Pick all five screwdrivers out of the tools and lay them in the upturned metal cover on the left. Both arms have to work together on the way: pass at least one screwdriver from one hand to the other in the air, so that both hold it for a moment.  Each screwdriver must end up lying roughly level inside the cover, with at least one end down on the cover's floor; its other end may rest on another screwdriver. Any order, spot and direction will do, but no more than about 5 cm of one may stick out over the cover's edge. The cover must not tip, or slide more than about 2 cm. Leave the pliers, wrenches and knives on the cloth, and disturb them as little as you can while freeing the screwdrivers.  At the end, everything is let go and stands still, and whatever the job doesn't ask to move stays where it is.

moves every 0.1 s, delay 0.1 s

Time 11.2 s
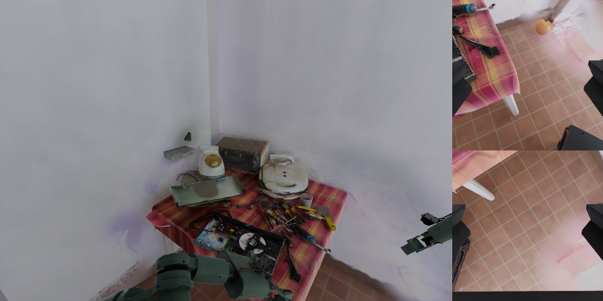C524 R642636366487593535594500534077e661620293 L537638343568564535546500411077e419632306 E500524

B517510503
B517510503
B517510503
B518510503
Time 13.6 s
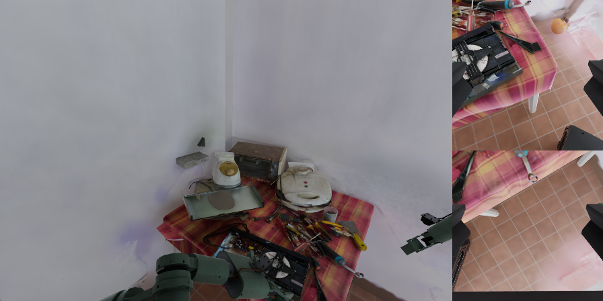C525 R639635367487593535594500534077e659619294 L534637344569564535546500411077e417632307 E500524

B518511503
B518511503
B518510503
B518510503
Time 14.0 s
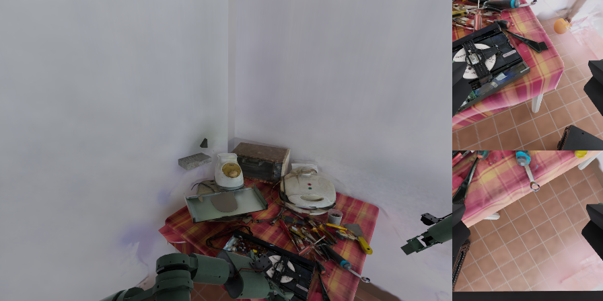C525 R641636368487593535594500535077e661620295 L537638344568564536547500412077e419632306 E500524

B517510503
B517510503
B517510503
B517510503
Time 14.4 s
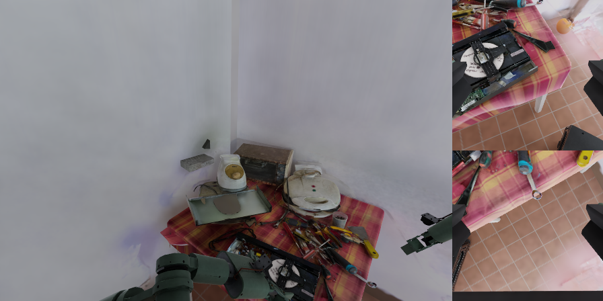C525 R638636367486593535593500536077e659620294 L534638342568564536547500412077e417632303 E500524

B517510503
B518510503
B518510503
B518510503
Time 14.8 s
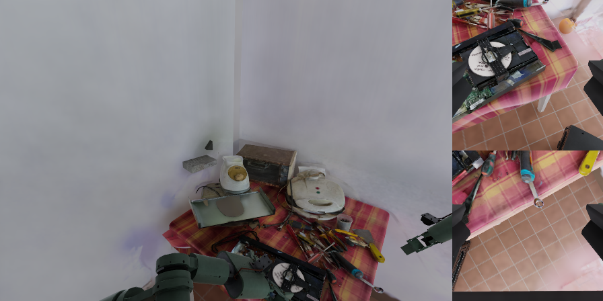C525 R642636370487593535594500535077e662620297 L538638346568564535546500411077e421632308 E500524

B518510503
B517510503
B517510503
B517510503
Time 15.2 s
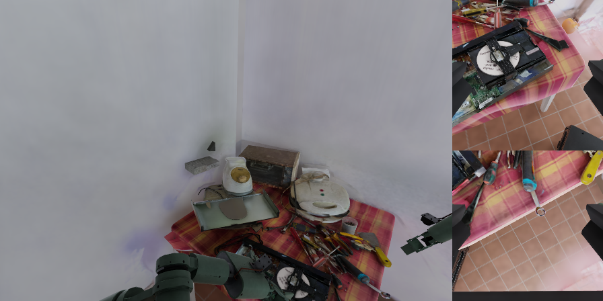C525 R641633369487593535594500534077e660616295 L536634345568564535546500411077e418629308 E500524

B517510503
B518510502
B518510502
B518510503
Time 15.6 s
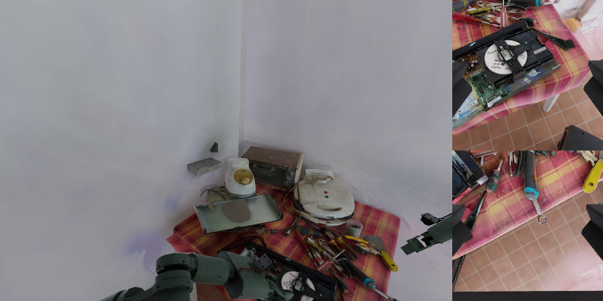C524 R640634368486593535593500536077e661618295 L536636343568564536547500412077e419630305 E500524

B518510503
B517510503
B517510503
B517510503
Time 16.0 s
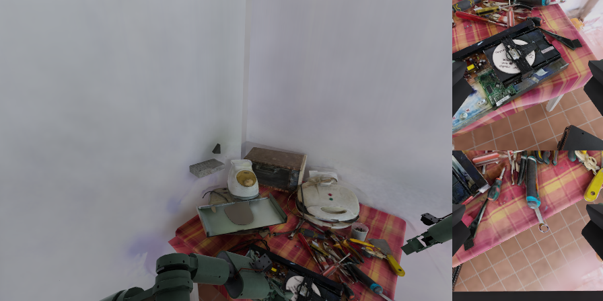C524 R637633369487593535594500535077e658617296 L533635344568564536547500412077e416629306 E500524

B517510503
B518510503
B518510503
B518510503
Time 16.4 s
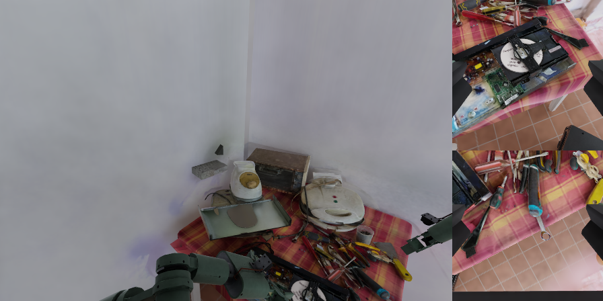C524 R639635374487593535594500535077e659618301 L535636350568564535546500411077e417631312 E500524

B517510503
B517510503
B517510503
B517510503
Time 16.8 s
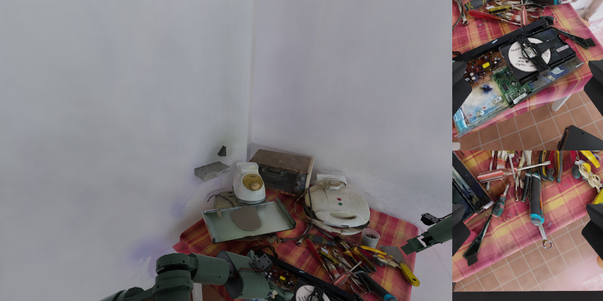C524 R639634368487593535594500534077e658618295 L534636345568564535546500411077e416630308 E500524

B518510503
B518510503
B518510503
B518510503
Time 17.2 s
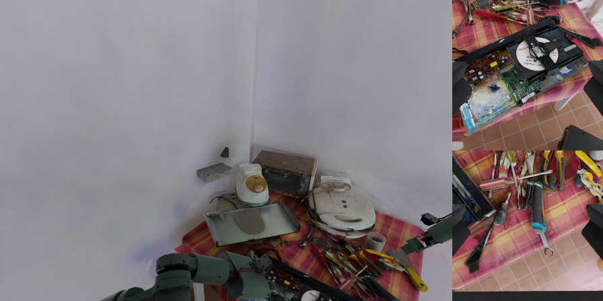C525 R636636368487593535594500535077e656620295 L531638344568564535546500411077e414632307 E500524

B517510503
B517510503
B517510503
B517510503
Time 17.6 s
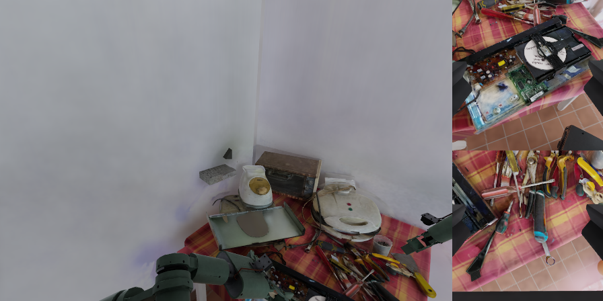C525 R637636369486593535593500536077e658620296 L533638343568564536547500412077e416633304 E500524

B518510503
B518510503
B518510503
B518510502
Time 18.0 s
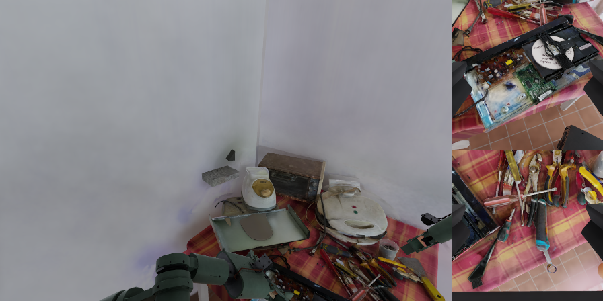C524 R638635367487593535594500534077e658619294 L534637343568564535546500411077e416632306 E500524

B517510503
B517510503
B517510503
B517510503
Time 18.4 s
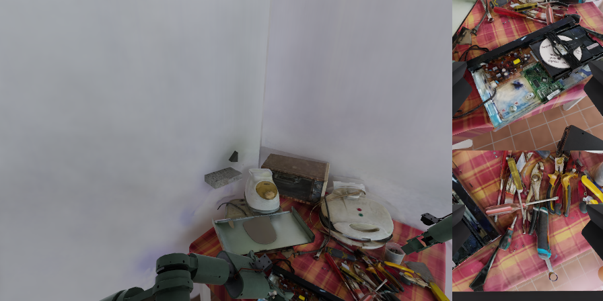C525 R640635368487593535594500534077e659618294 L535637344568564535546500411077e418631306 E500524

B518510503
B518510503
B518510503
B518510503
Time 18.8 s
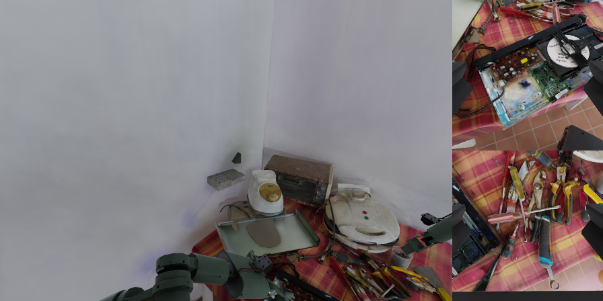C525 R638638368486593535594500535077e658622295 L533640343568564536547500412077e416634304 E500524

B517510503
B517510503
B517510503
B517510503
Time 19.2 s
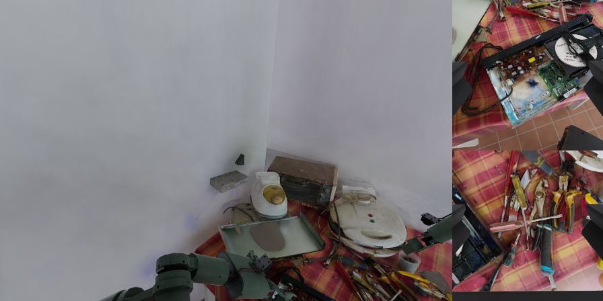C525 R642640364487593535594500535077e662624291 L537642341568564535546500411077e420636303 E500524

B518510503
B513508502
B509505501
B505503501
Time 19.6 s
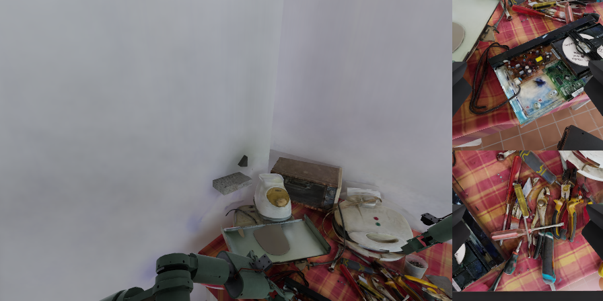C525 R642636366487593535594500535077e662620293 L537638342568564535546500411077e420632304 E500524

hold
hold
hold
E339618
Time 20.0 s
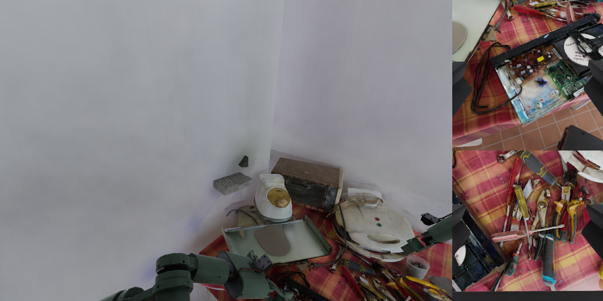C525 R640635365487593535594500534077e659619292 L535637342568564535546500411077e417632305 E496527

E339618
E385572
E456518
E492501
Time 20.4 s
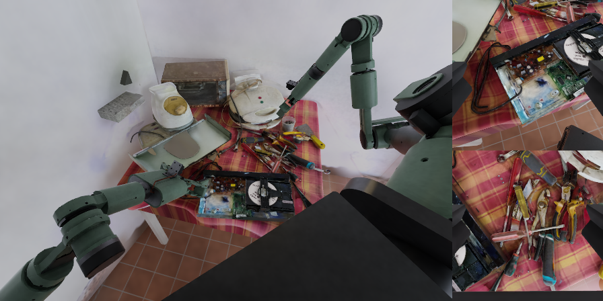C549 R558638416471593524563500577077e612621363 L480639343541564565585500447077e398634251 E469548

hold
hold
R499508501500498499460
R497516502499497498460
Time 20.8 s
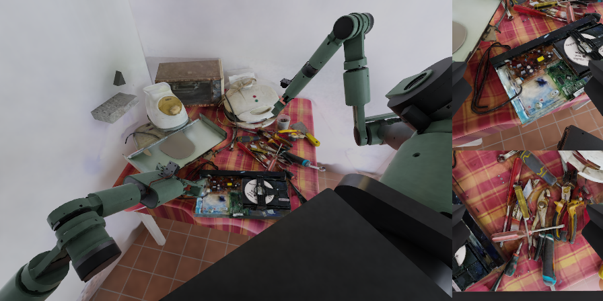C549 R553638418470593523561500580072e608622366 L477639342539564566586500449077e397634248 E468548

R495533502497495495466
R493547502496492493485
R491553502496491493500
R491556503496491493500
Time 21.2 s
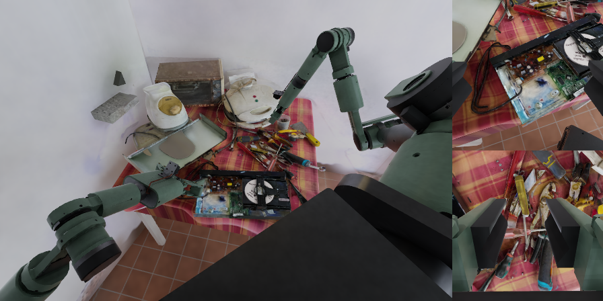C549 R550653419476596516552499585030e608624363 L477639342539564566586500449077e397634248 E468548

R491554503496491493500
R492551503496492493500
R494536502497494495500
R495522501498496497500
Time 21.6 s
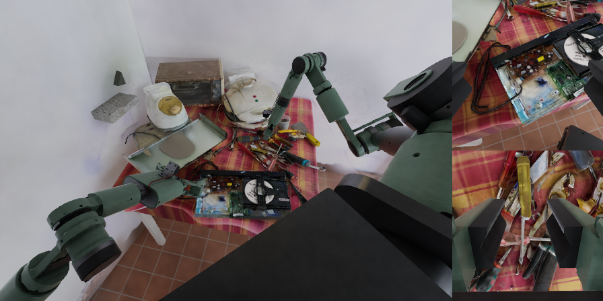C549 R547676420484599507541500591031e605628361 L477639342539564566586500449077e397634248 E468548

R497510501
hold
hold
hold
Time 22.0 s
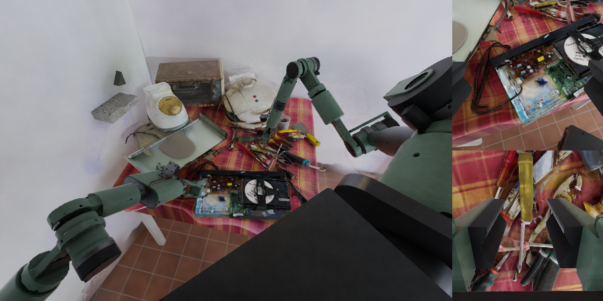C549 R547680420486599505539500592031e603628361 L477639342539564566586500449077e397634248 E468548

R500509500
R499519500
R498533500
R498544500500499501500
R499537499
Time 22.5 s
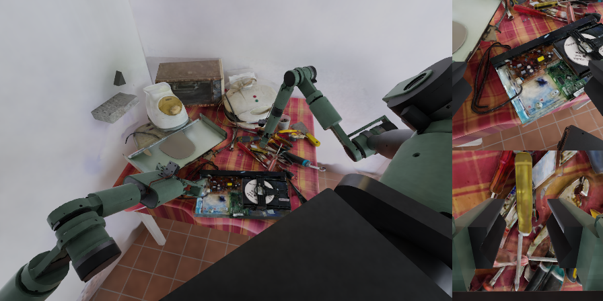C549 R545690421485599506538500592031e603630358 L477639342539564566586500449077e397634248 E468548

R499526499
R500520500
R500516500
R500509499500500500469
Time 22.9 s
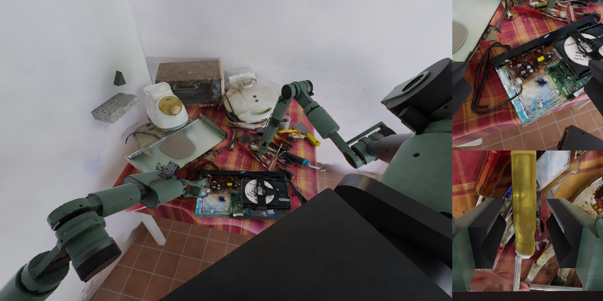C549 R545702421485599506538500593031e602633355 L477639342539564566586500449077e397634248 E468548

R500503499500500500469
R500501500500500500480
R500500500500500500484
R500500500500500500485
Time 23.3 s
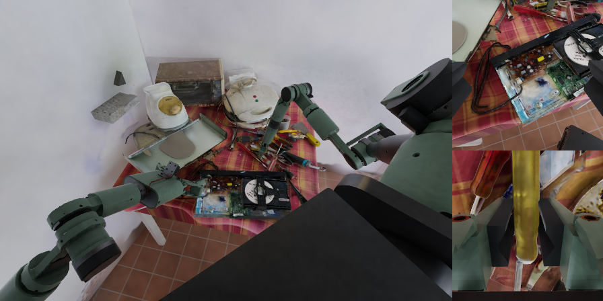C549 R545703421485599506538500593017e602634354 L477639342539564566586500449077e397634248 E468548

R500500500500500500485
R500490500
R500481500
R500470500499495500490 Le483490510
R500460501500491500490 Le478487513
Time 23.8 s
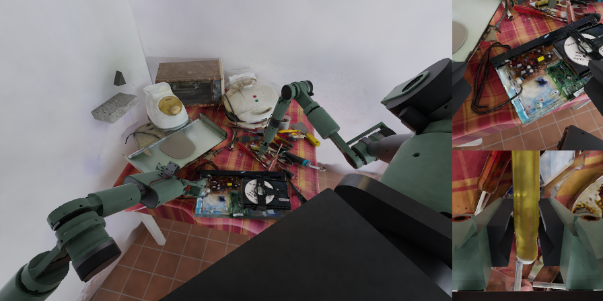C549 R546699420485599505536501593017e603632356 L477640342539564566586499450077e397633248 E468548

R497448500500485501490
R496440498500479502490
R487440491500476502490 Le483488510
R479443483500473502490 Le479485513
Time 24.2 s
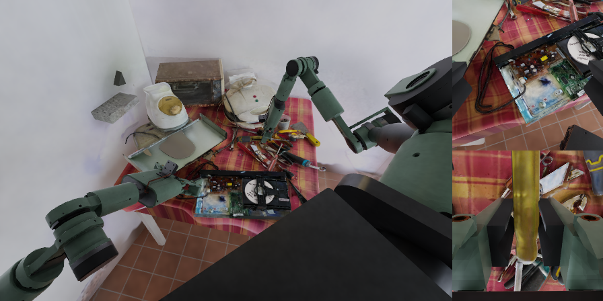C549 R544677419483598500510502599017e603625365 L476640342539564566586500449077e392631251 E468548

R467456473500473502490
R459467466499474502490
R454480462499475502490
R453488460500478502490 Le485487510
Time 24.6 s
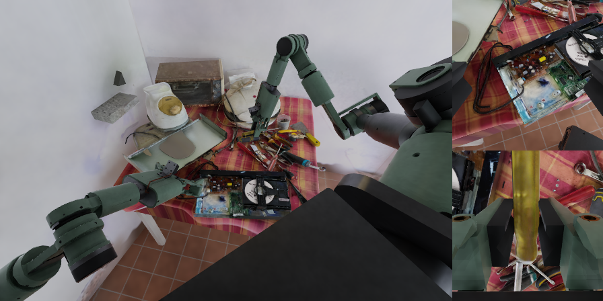C549 R529660407481598492470502595017e593620373 L476639342539564566586500449077e389628253 E468548

R452493458499479502490 L503503510500503500473e482483514
R452494458499478502490 L504505521500505500473
R454494460500479502490 L508510536500509499481
R455494462500481501490 L512514549500513500500
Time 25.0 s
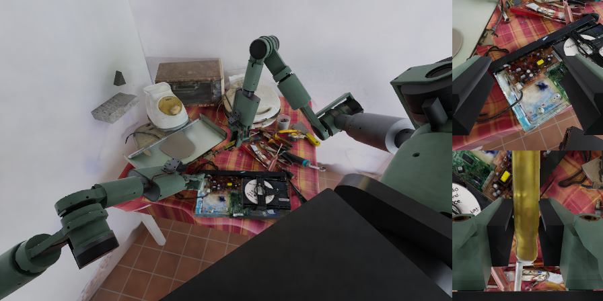C549 R508657389483597485440502580017e577621373 L479642348544564563582500443048e385623257 E468548

R467496472500486501490 L508510540499509499505
R479496482500491501490 L505505527499506499500
R491498491500496500490 L502502513e494483512
R497499498 L500499503e493490506
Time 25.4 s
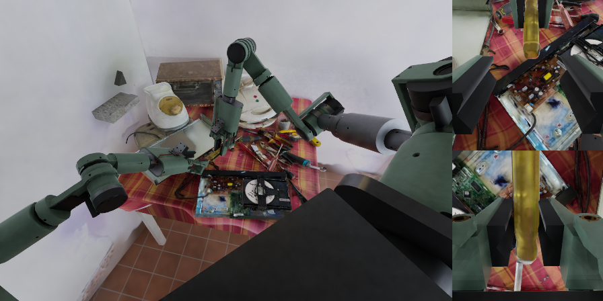C549 R496655378484597482426501568017e565621372 L481646363551564557574500433049e383615265 E468548

L498499501
hold
hold
hold
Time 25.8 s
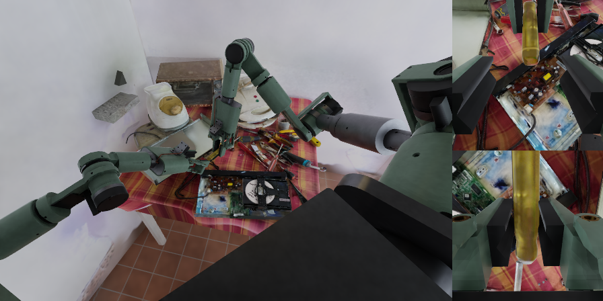C549 R495655378484597482426501567017e564621372 L482646363552564557574500433049e382613266 E468548

hold
hold
hold
hold
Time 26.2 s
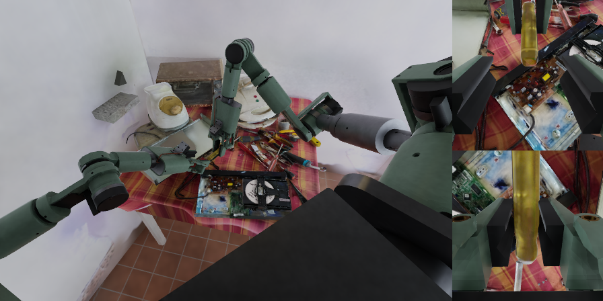C549 R495655378484597482426501567017e564621372 L482646363552564557574500433049e382613267 E468548

L505505506
L509510512
L513513514
L515515516
L513513514e511492509
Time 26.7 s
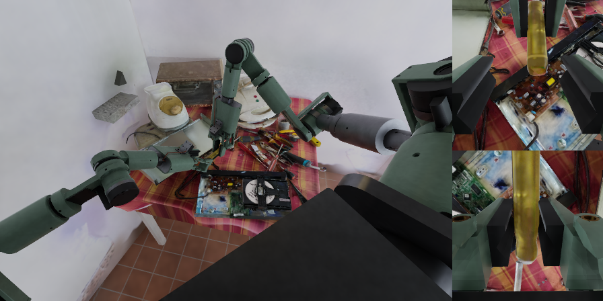C549 R495655378484597482426501567017e564621372 L484651369551564557575500433049e386612268 E468548

L511511511e507490508
L505505506501500500460
L501500501500500500460
L500500500500500500463
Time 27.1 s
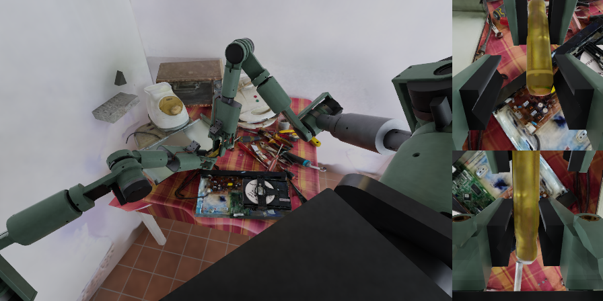C549 R495655378484597482426501567017e565621372 L489655372552564557574499433028e390610271 E468548

L500501500500500500482
L500500500500500500484
L500499500500500500484
L500500500500500500484
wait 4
R500500500499500500523
R500500500499500500523
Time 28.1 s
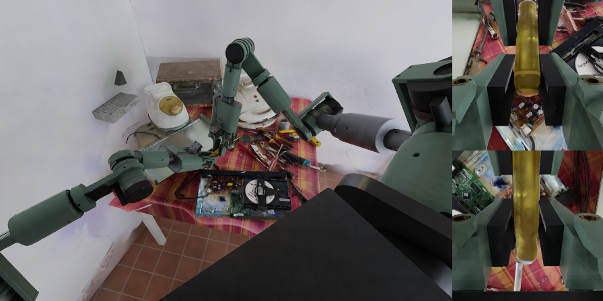C549 R496655378484597482426501567017e565620372 L490654372552564557574499433017e390610271 E468548

R502490501500499500520
R503480503500499500506 Le495492504
R514475509500497500500 Le493490505
R526473514501496500500
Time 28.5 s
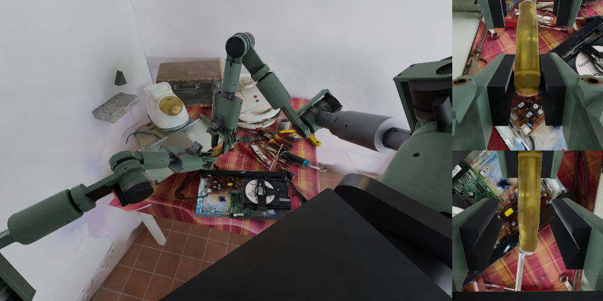C549 R497650379485597481424502565037e565618374 L490655372552564557574499433017e389609271 E468548

R542491519501496500500 L493500500500494500490
R554510522500496500500 L486500501500489499490
R559517523500497499500 L474502501500480498490
R560517524500497499500 L463502502500471498490e508522484
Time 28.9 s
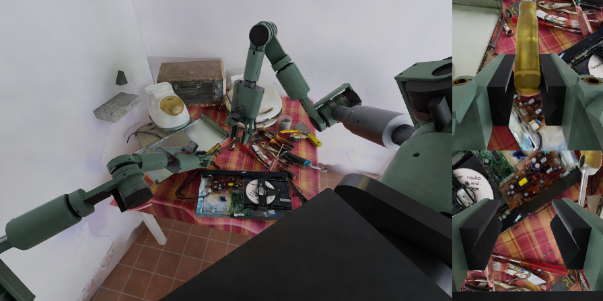C549 R516648387487597481420501560037e580616378 L483654374544563564583499444017e390612269 E468548

R560517523500497499500e563493498 L459502501500467498490e515518487
R559518523500497499500e561490495 L458502502500466498490
R555529521500496499500 L458502502501466498490
R549538518500496499500 L460501501501466498490
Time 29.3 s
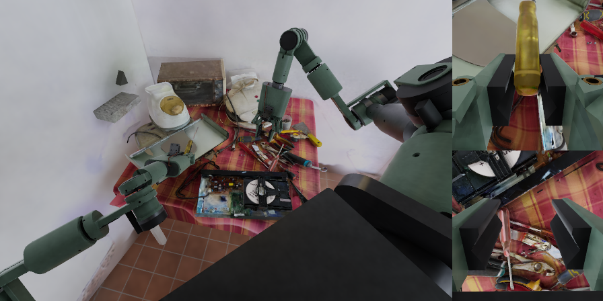C549 R541656396488598481416500554037e604614376 L464655375509563577600494493017e398620263 E468548

R536547513500496499500 L462502501500466498490e529489511
R524554508500496499500 L466503502501467497490e525476521
R513542503 L472514504502475499490
R504527500500499500500 L477528505501483500490
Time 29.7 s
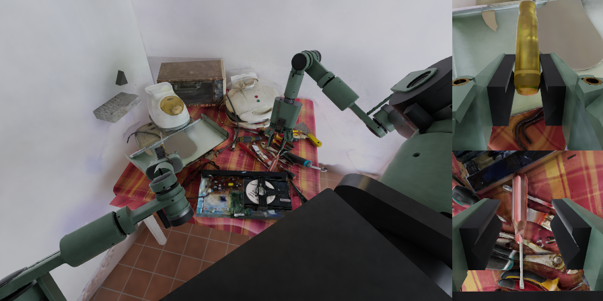C549 R555676401491598481412501548037e617615369 L446659374472564572589490544017e410618266 E468548

R501513500 L487528505501493500490
R501503501 L497526504
L500520503
L500515502e496493505
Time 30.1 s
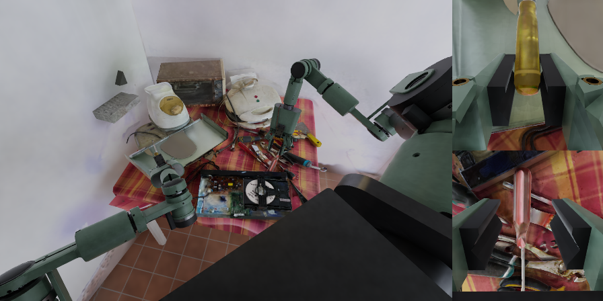C549 R555681401490598481412500547037e618616367 L441672375464564568584490553017e413616267 E468548

L501506503501500500514e494489509
L499499504501500500514
L500497504502501500512
L500498504502501500505
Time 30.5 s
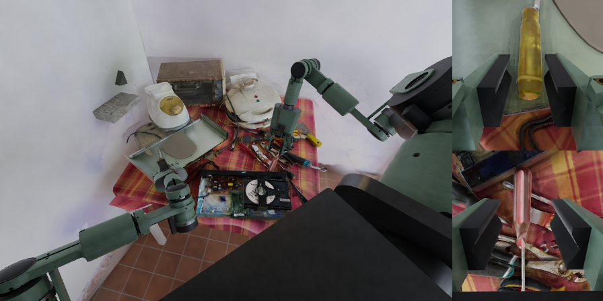C549 R555681402490598481412500547037e618616367 L443675374465565568584490553027e413615268 E468548

L500498503
L500498503
L500498502
L500499501
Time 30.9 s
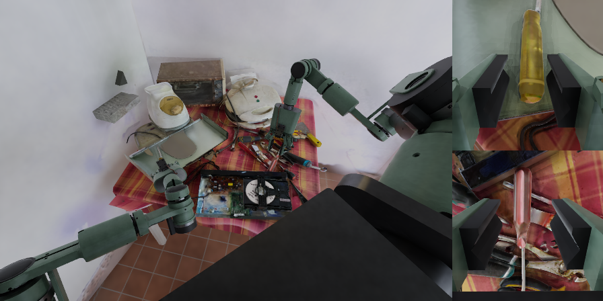C549 R555681402490598481412500547037e618616367 L443675375465564569584489553029e412615268 E468548

hold
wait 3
R500510499 L502491499500501500500
R500519499 L502483497500502500500
R502534498500502500500 L503476494500503500500
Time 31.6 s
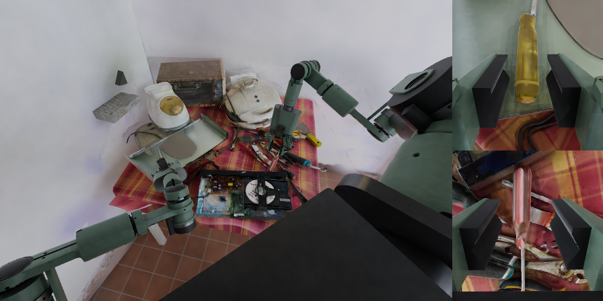C549 R555683402490598481412500547037e618617366 L444673374467563570585489551029e410614269 E468548

R503545497 L503471492500504500500e480487509
R502537497 L506461487500506500500e475485511
R501526498 L508453482500507500500
R500520499 L508461467500508500500
